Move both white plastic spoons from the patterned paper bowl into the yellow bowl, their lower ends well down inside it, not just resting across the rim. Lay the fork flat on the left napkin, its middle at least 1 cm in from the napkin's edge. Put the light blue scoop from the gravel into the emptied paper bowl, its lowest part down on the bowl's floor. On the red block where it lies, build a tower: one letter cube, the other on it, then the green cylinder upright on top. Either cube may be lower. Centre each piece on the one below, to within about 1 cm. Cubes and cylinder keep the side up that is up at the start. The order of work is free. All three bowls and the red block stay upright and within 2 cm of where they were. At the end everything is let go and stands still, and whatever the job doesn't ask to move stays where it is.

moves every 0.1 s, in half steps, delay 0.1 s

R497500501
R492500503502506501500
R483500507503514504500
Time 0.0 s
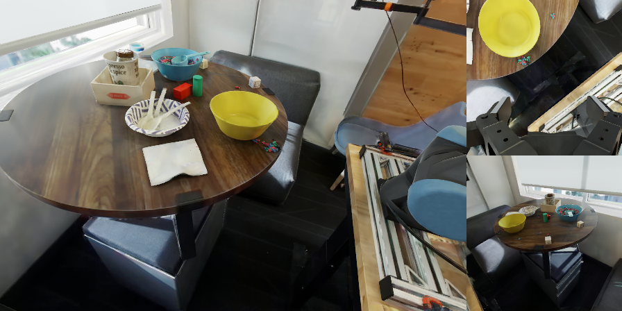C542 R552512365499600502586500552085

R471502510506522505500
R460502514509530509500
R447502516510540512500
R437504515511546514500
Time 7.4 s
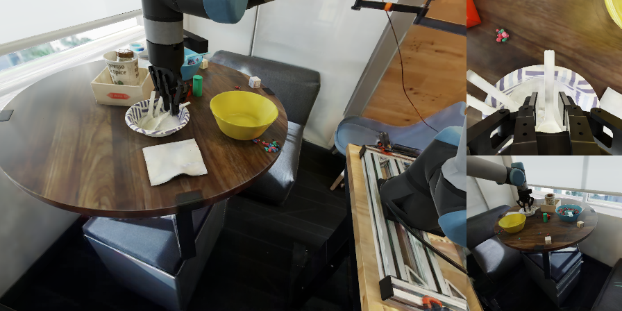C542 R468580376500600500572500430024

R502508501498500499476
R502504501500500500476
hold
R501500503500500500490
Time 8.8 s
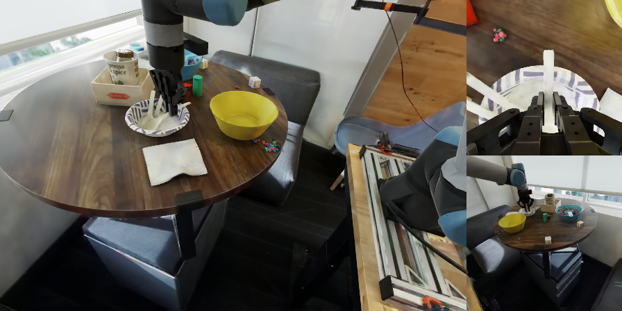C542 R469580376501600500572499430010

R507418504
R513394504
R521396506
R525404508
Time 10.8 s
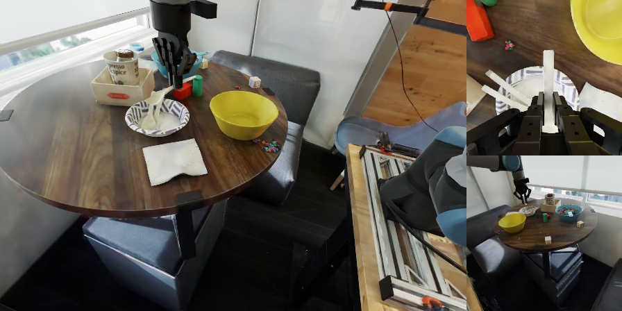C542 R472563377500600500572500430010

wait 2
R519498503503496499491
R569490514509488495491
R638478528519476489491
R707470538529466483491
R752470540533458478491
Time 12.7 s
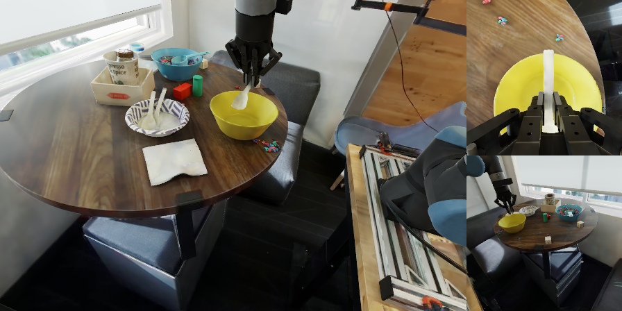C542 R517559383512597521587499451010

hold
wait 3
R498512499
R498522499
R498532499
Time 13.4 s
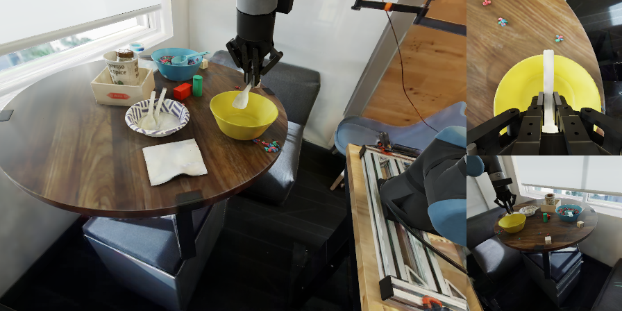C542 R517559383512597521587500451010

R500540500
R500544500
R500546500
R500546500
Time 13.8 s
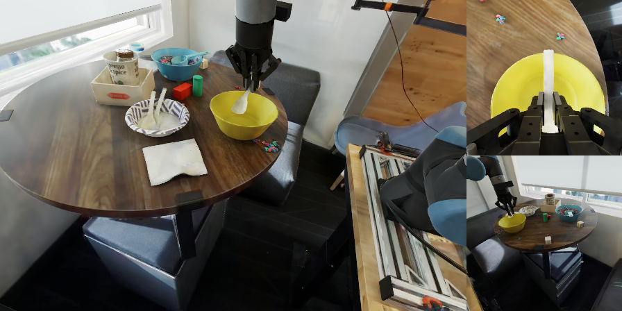C542 R517564383512597521587500451010

R500546500
R500548500
R500548500
R500548500
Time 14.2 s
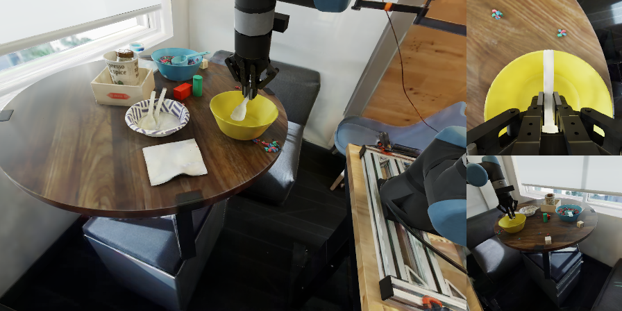C542 R517569383512597521587500451010

R500548500
R501544498
R501540498
R500534500
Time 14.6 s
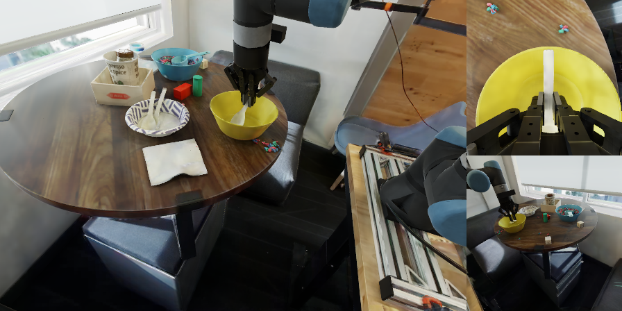C542 R517574383512597521587500451010

R500528500
R498522499
R498516499
R500512500
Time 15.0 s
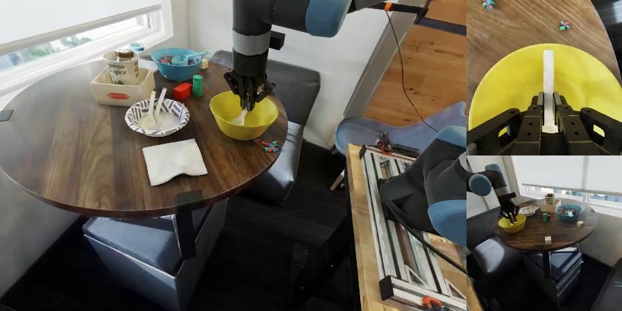C542 R517577383512597521587500451010

R500510500
R501508498500500500514
R501506498500500500513
R500504500500500500513
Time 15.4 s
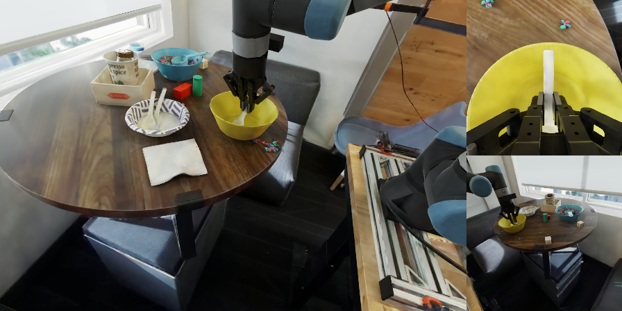C542 R517578383512597521587500451010

R500502500500500500513
R498500499500500500505
hold
hold
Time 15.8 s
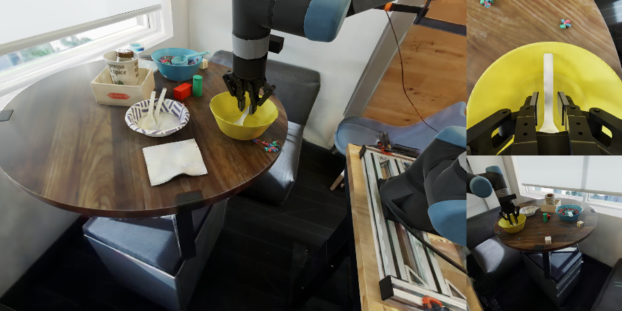C542 R517578383512597521587500451023

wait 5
R499488497
R497478496
R495456491
R491434487
R489426490
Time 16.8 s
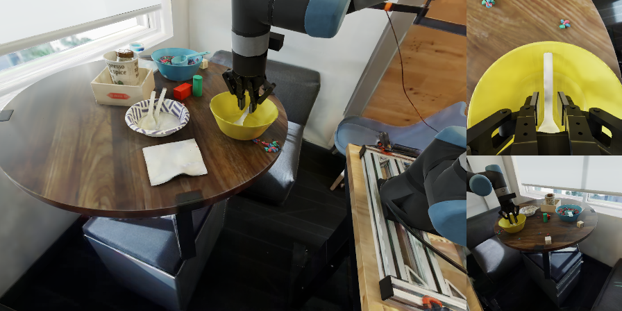C542 R517575382512597521587499451022

R486422493
R488440496
R492458498
R496474500
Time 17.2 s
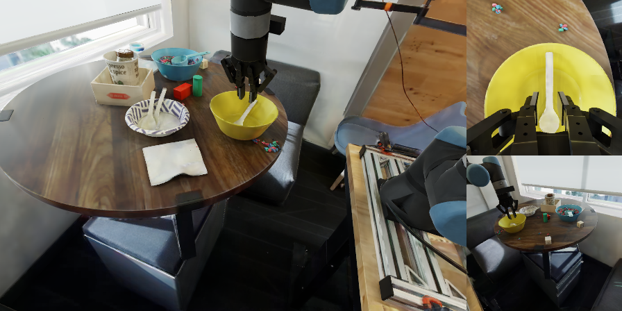C542 R515567381513597521587499451022

R497486501
R500492500
hold
hold
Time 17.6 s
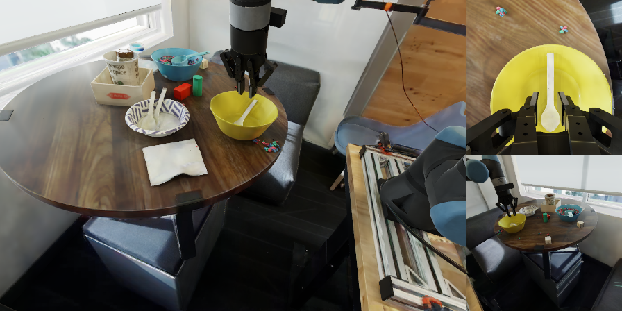C542 R515565381512597521587500451022

R502504501
R502506501
R502506501
R502506501
R502504501
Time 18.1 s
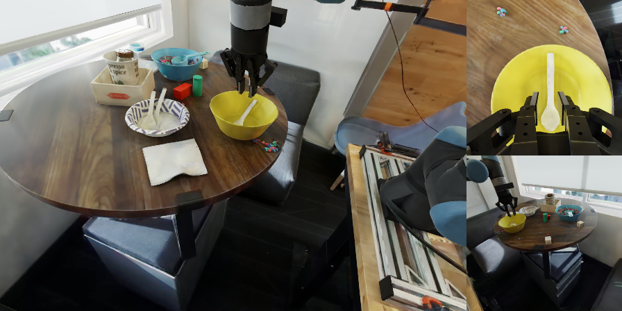C542 R515565381512597521587500451022

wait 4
R485500504498496499500
R447496512495486502500
R390492524488470505500
R327490535482452509500
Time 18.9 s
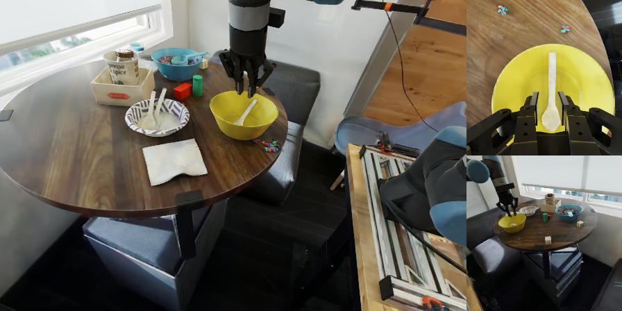C542 R512565382511597521589499454022

R271494543477436511500
R234502547475424514500
R285504534480438513500
R281514532482434513500
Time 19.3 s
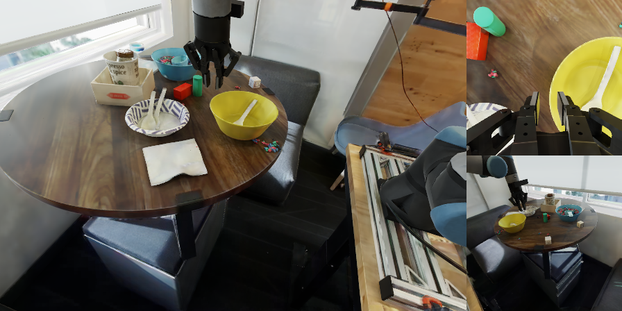C542 R485565388502599513598500478022

R293520527484436514500
R306524522486438515500
R340524517488450514500
R388518509493464510500
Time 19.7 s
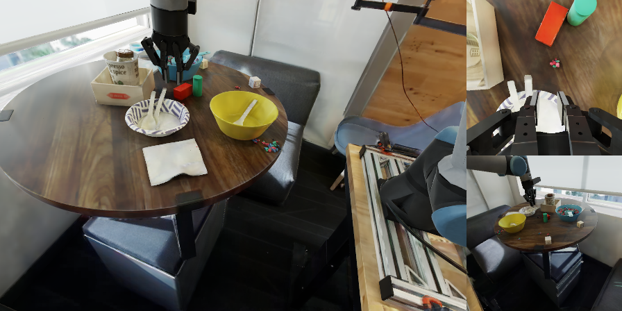C542 R462567392494600506600506503022

R432510502495478506500
R462504499498488504500
R479502497499494502500
R489500495
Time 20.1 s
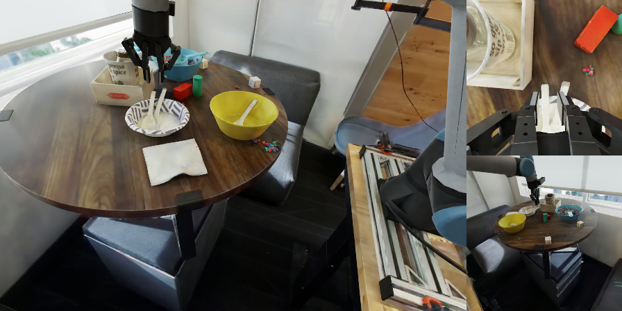C542 R455569393491600503599508512022

R492500494
R494498495
R497498496
hold
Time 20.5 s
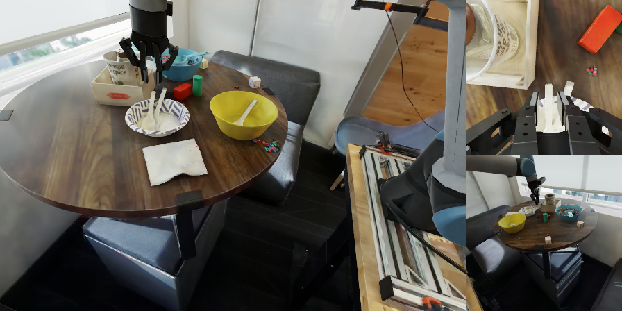C542 R454569392491600503599508513022

hold
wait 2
R502500501500500500494
R502500501500500500494
R502500501500500500494
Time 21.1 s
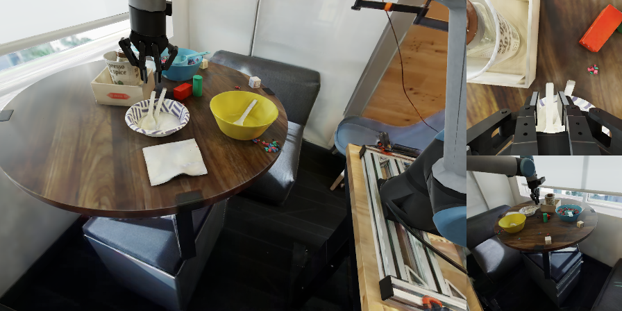C542 R453568392491600503599508513022

hold
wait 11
R500508504
R503516508
R502524510
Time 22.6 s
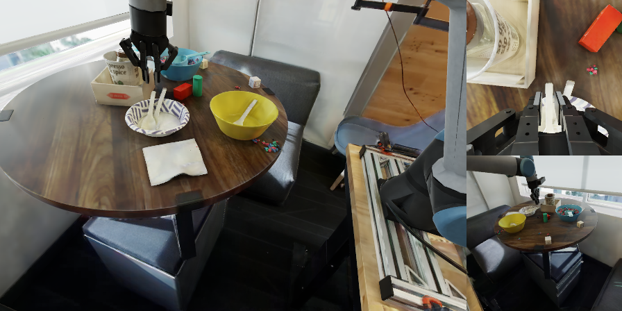C542 R454569392491600503599509513016

R500532509
R499538506
R498542504
R499542502
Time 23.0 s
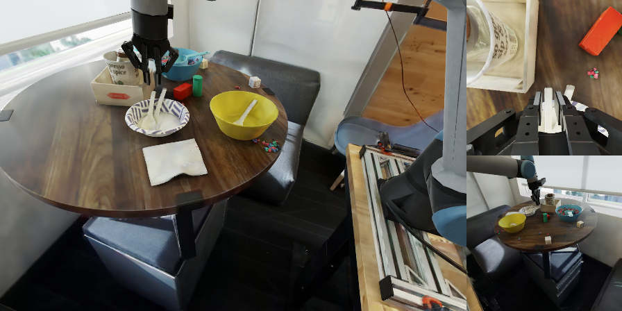C542 R454571393490599504599509513016

R497542501
R497536501
R496532500
R496526500
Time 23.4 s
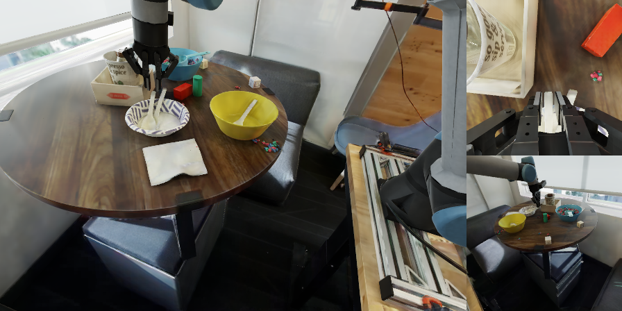C542 R453575393490599504599509513016

R496522500
R496518498
R496516498
R497514496498500499484
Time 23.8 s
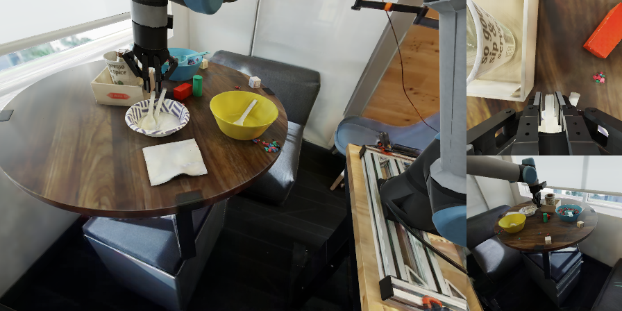C542 R453576394490599504599509513016

R499512497498500499484
R499510497498500499484
R499510497
R499510497499502497491
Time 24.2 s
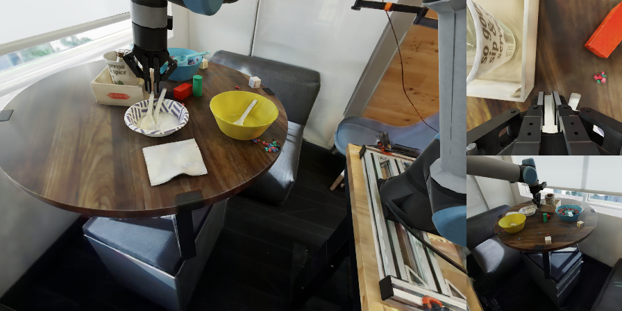C542 R453576393490599503599509513009

R501508498501502498491
R501508498501500498491
R501506498
R501506498
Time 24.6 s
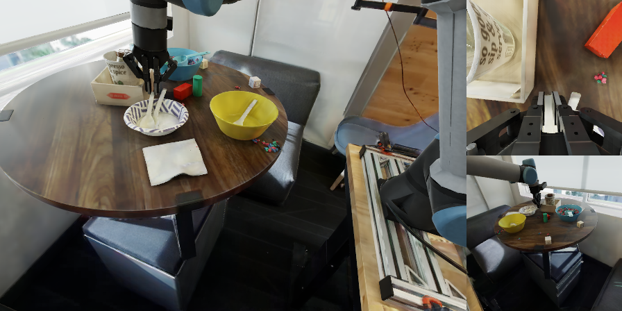C542 R453577394491599504599509512009

R501506498
R501506498
R501496498
R499486497
R500466496
R499444497
R510412498
R521386499
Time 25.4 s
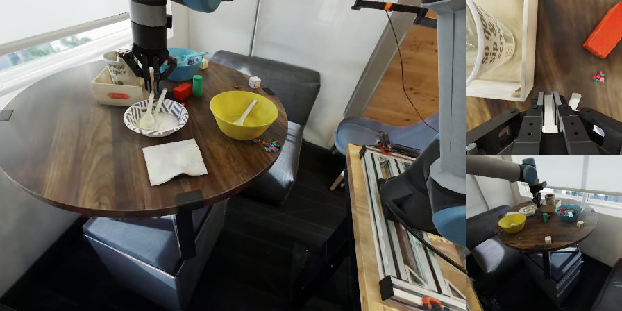C542 R453574393492600503599508512009

R536368500
R548358502
R550372502
R547390503
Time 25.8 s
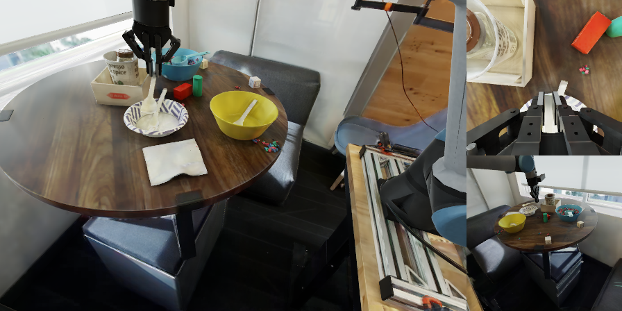C542 R457560393492600503599507513009

R534420503
R522444504
R512464504
R505474503
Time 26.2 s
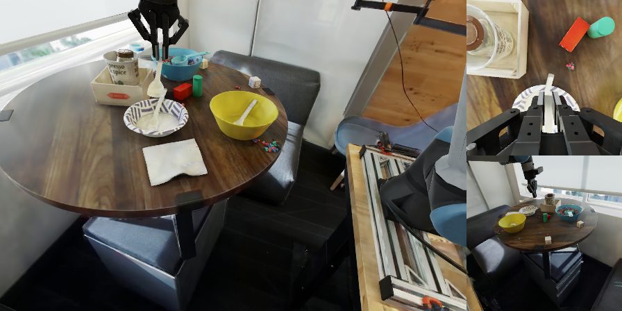C542 R461552393492600503599507513009

R503480504
R501484503
R501486503
R501490503
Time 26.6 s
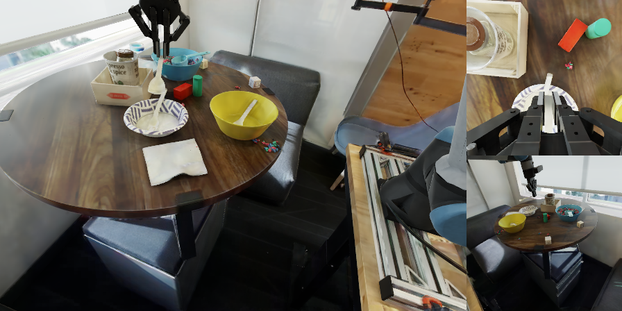C542 R461551393492600503599508513009

R499494502
hold
hold
hold
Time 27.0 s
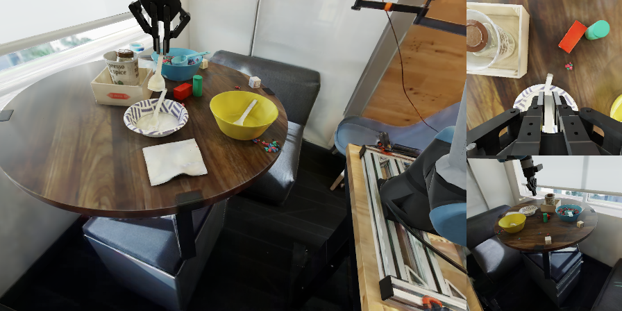C542 R461550394491600504599509513009

R501504498
R501504498
R501504498
R501504498
R501504498
R501504498
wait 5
R505500503
R525500508502500501491
R554502513506500501491
R590502520512500504491
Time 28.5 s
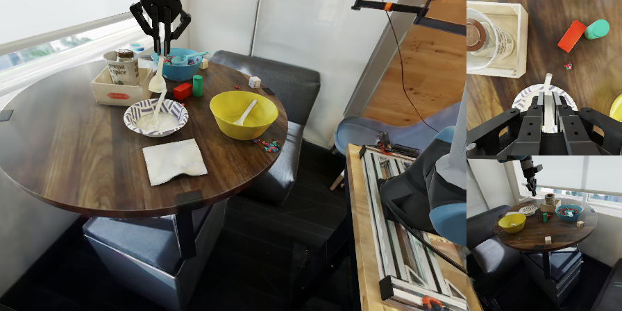C542 R463551394491600504599508513009

R626506525516500504491
R659512525521500503491
R685520522524500505491
R702530515525500503491
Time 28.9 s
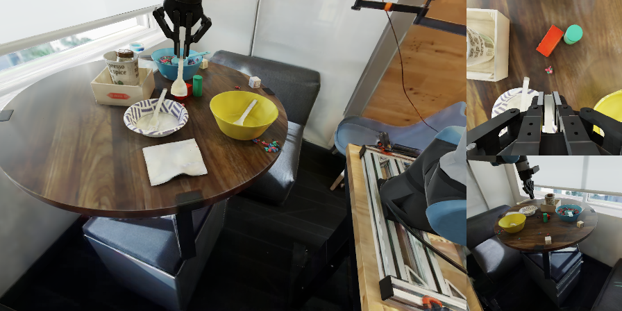C542 R478552396490599510599509513009

R708538507525500503491
R704544498526502502491
R687546492521502502491
R662544489520502501491
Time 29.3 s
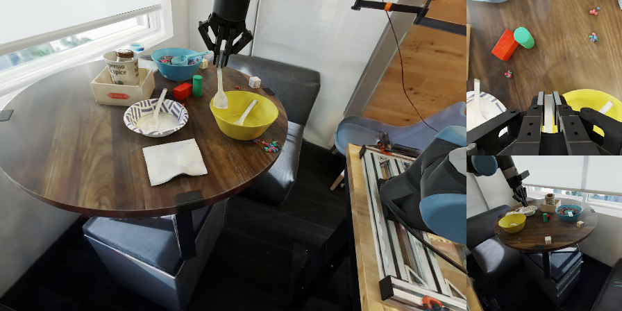C542 R502556397489597521599509514009

R621534491515502501491
R581524493509500500491
R548514497506500501491
R525506499
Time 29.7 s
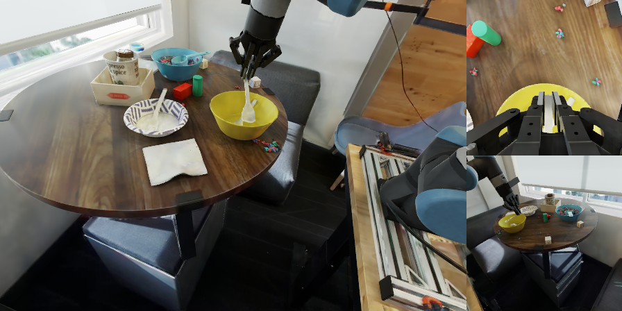C542 R516561395488596526599508514009

R513502502
R505498503
R503498504
R503498504
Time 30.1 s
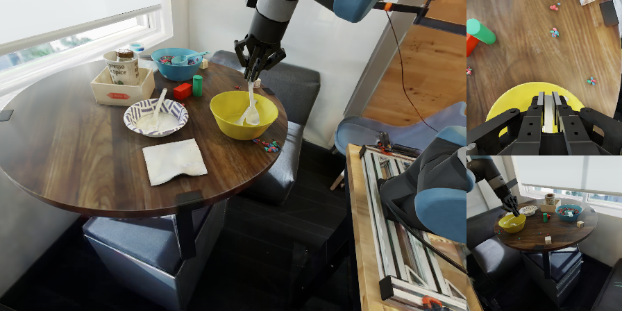C542 R517561395488596527599508514009

hold
hold
hold
hold
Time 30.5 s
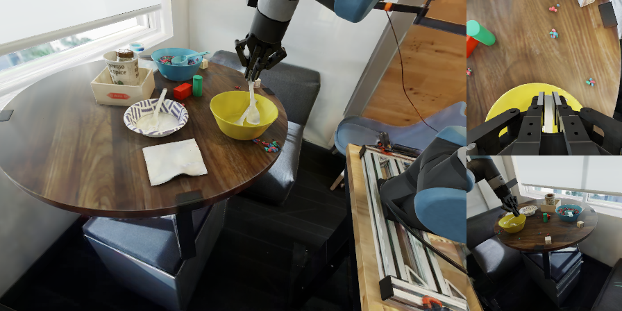C542 R518561395488596527599508514009

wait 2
R498508499
R498516499
R498522499
R500528500
R500532500
R501534498
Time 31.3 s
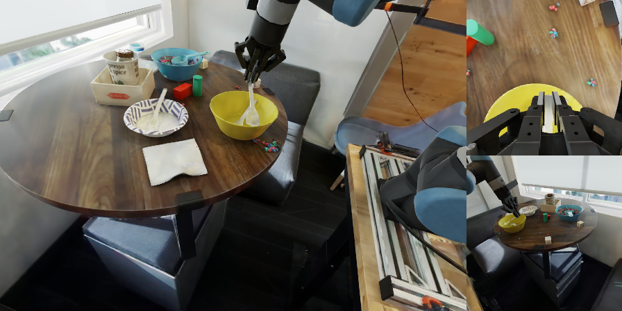C542 R518563396488595527599508514009

R501536498
R501536498
R500532500
R500526500
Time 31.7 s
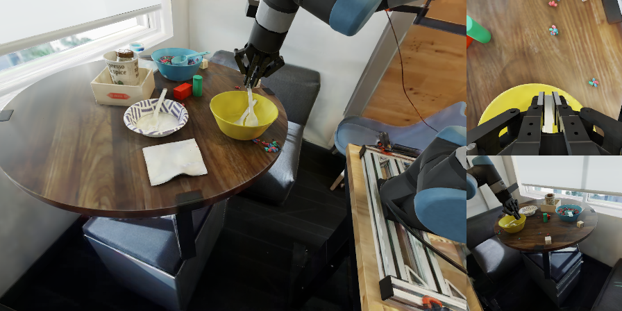C542 R518567395488595527599508514009

R498520499
R500516500
R500512500
R500510500
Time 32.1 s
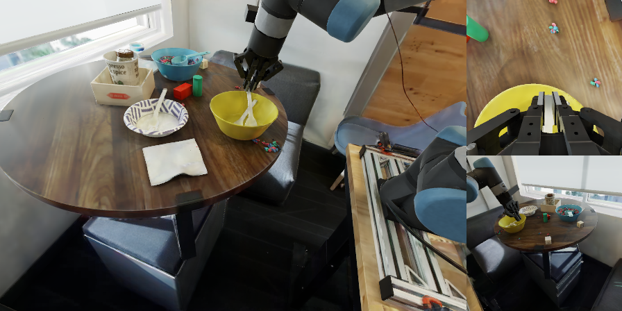C542 R518569396488595527599508514009

R500508500499500497514
R500506500499500497513
R501504498498500499513
R498504499500500500513
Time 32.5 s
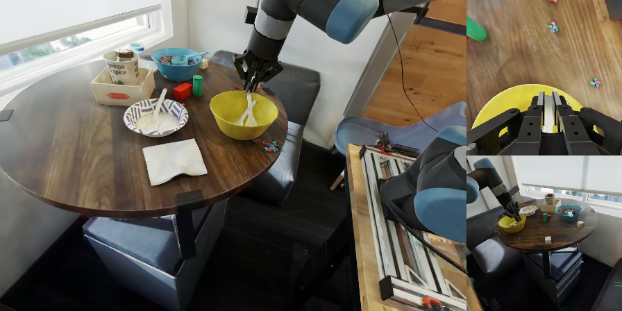C542 R518569396488596527599508514017

R498502499500500500506
hold
hold
hold
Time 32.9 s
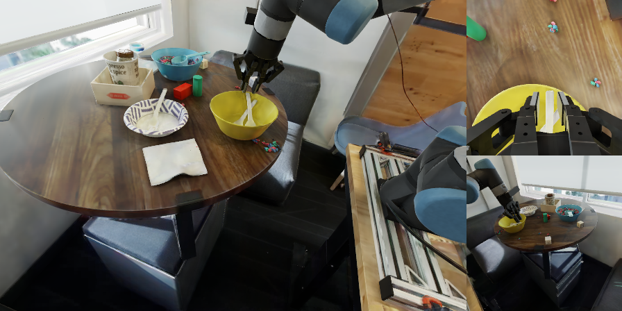C542 R518570395489596527599508514022

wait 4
R502488496
R503478495
R506456487500500500505
R506434483500500500505
R501426485500500500505
R495422488500500500505
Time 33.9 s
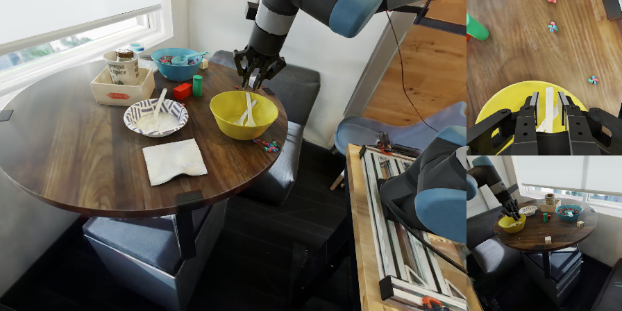C542 R518565394489596527599508514027

R493440492
R494458495
R496474498
R498484499
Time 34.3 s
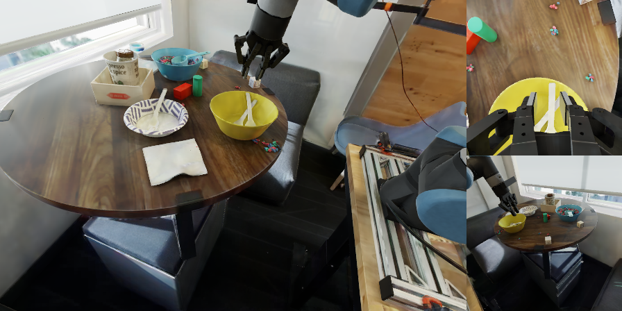C542 R517558393489596527599508514027

R500490500
R500494500
hold
hold
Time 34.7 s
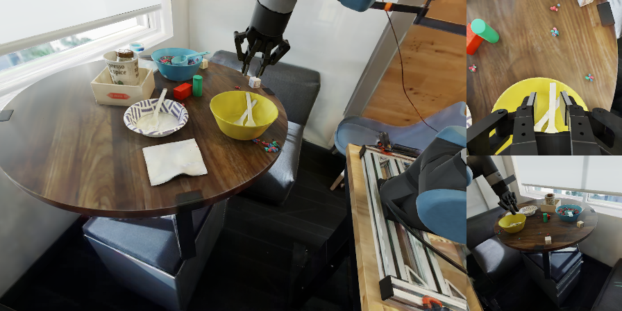C542 R517557393489596527599508514027

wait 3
R487502500
R451502500496506498500
R399506497495512497500
R339516487491520496500
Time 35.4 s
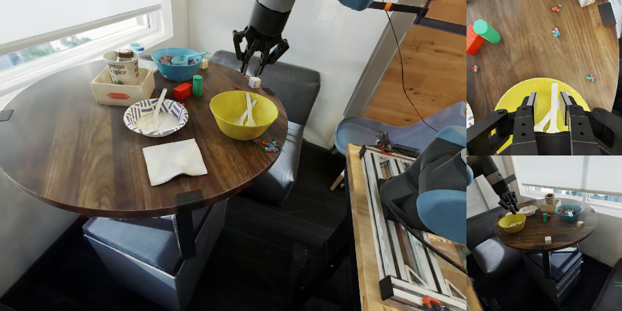C542 R514557393489596526599508513027

R284532471488526492500
R248556451489530490500
R295552454491524491500
R290570437494524490500
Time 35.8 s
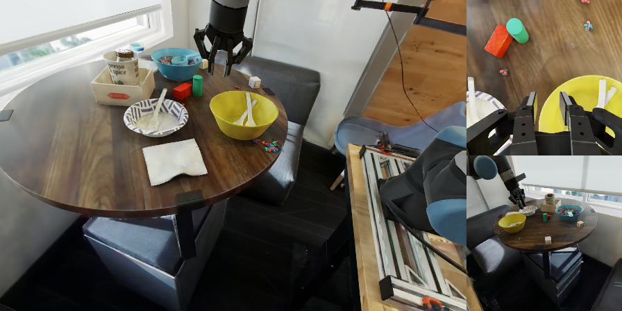C542 R489560390494597523600505502027

R302582422495524491500
R316588416496524489500
R350580424497520492500
R398560445499514493500
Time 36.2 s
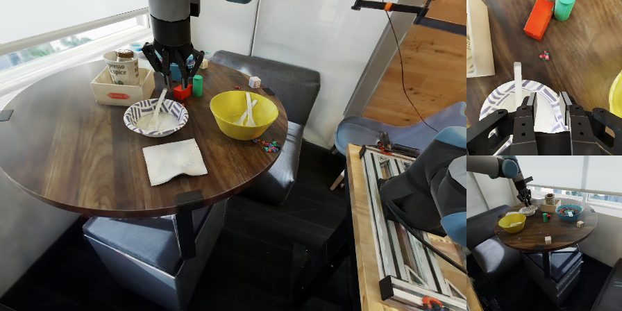C542 R469567383499598522600502494027

R439542465500508496500
R470526480
R485516490
R494510495
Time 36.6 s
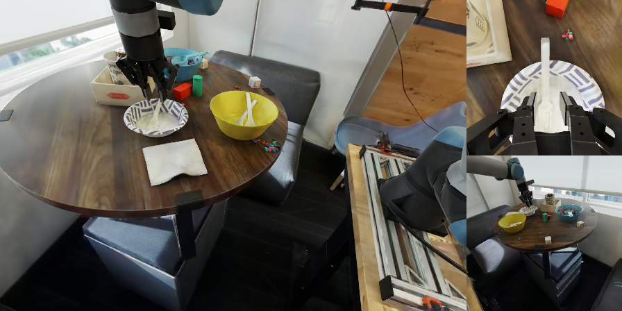C542 R459573377502598522599500489027

R496508498
R498506499
R500504500
hold
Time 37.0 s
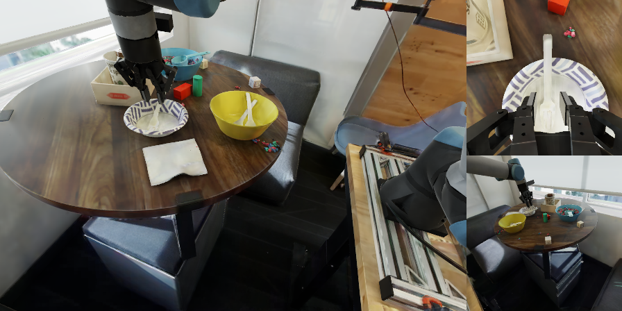C542 R458574377503598522599500489027

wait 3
R501506503
R501514503
R502522505
R502530505
R503534508
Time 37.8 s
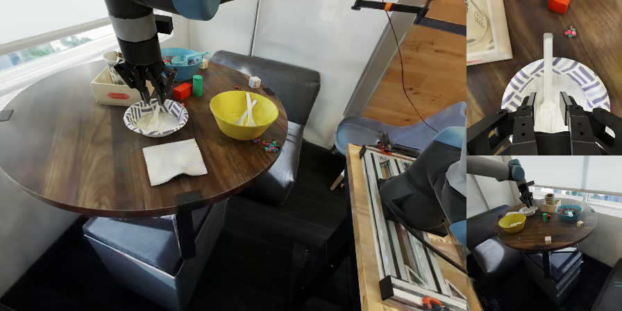C542 R458575377502598522599500489027

R502536510
R502536510
R504534511
R502530510
